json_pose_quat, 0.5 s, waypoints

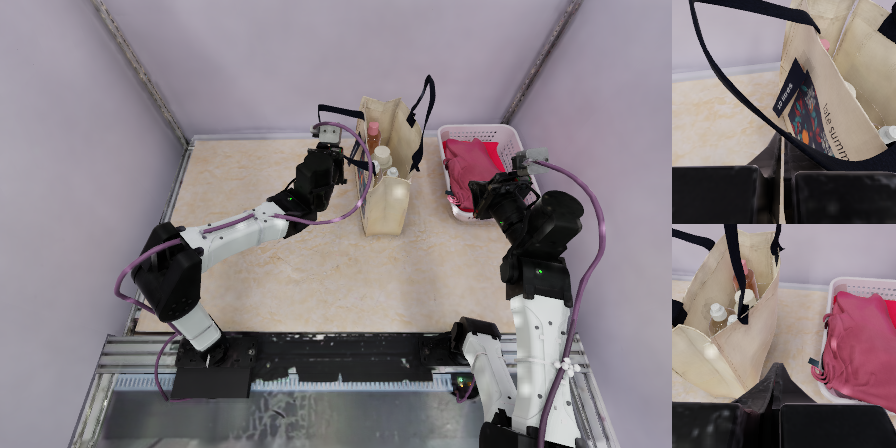R 289 -298 325, 97 21 -10, 20 -98 -10, 0. L 428 -6 261, 96 -23 -14, -23 -97 6, 0. Camera -111 -22 854, 50 3 -86, 0 -100 -3
{"right": {"position": [0.289, -0.298, 0.325], "rotation": [0.102, -0.741, -0.043, -0.662], "gripper": 0.000}, "left": {"position": [0.428, -0.006, 0.261], "rotation": [0.098, 0.753, -0.065, 0.648], "gripper": 0.000}}

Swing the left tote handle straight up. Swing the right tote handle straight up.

{"left": {"position": [0.422, -0.067, 0.325], "rotation": [0.089, 0.747, -0.056, 0.656]}}
